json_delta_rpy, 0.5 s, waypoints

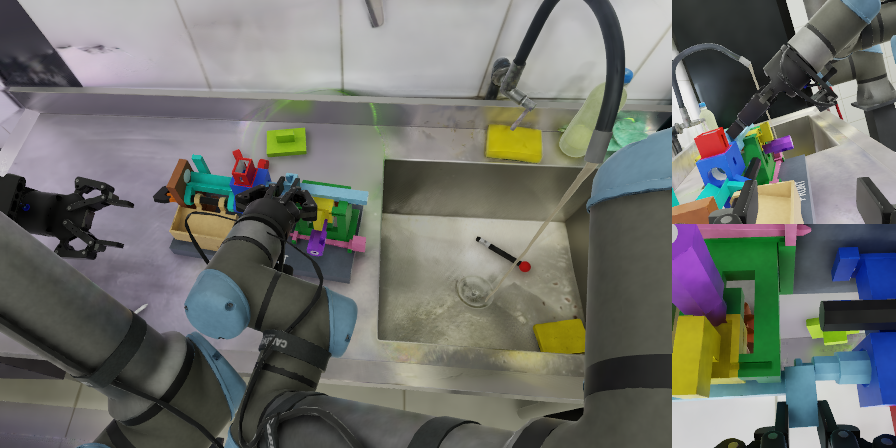R 474 152 409, 87 -7 -49, 8 100 0, 22. L 383 425 403, -7 -100 -2, -96 7 -27, 67. Camera 73 10 1020, 47 8 -88, 9 -100 -4

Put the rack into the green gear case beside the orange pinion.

{"right": {"position": {"x": -0.2, "y": -2.4, "z": -3.5}, "rotation": {"roll": -0.1, "pitch": 0.1, "yaw": 0.0}, "grip": 0.00}, "left": {"position": {"x": -0.1, "y": 0.2, "z": 0.0}, "rotation": {"roll": 0.1, "pitch": 0.0, "yaw": 0.1}}}
